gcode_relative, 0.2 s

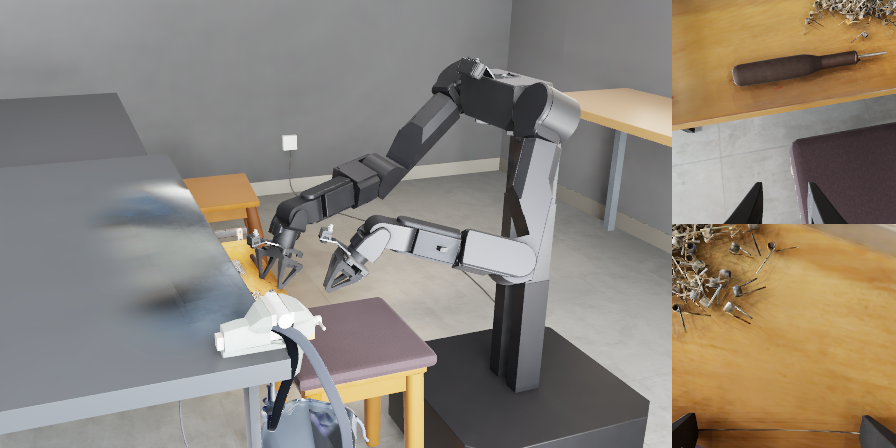R 638 17 14, 37 13 -92, 31 -95 -1, 79. L 551 196 61, 66 -12 -74, -18 -98 0, 22. Camera 1087 1681 787, -33 -88 -34, -94 35 0

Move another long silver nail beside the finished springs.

T1 G91 G1 X0.2 Y-1.2 Z0.3 A0.0 B0.0 C0.0 S76.6
T2 G91 G1 X0.0 Y0.0 Z0.0 A0.0 B0.0 C0.0 S22.8
